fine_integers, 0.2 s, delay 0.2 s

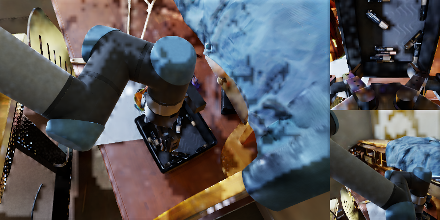R 575 -152 76, -13 -5 -99, 42 -91 -1, 80. Camera 574 -409 704, 4 46 -89, 100 -8 0
57452,-15159,7559,30385,6672,-2217,7978

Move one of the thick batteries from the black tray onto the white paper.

57055,-14962,3532,30456,6261,-2134,7276
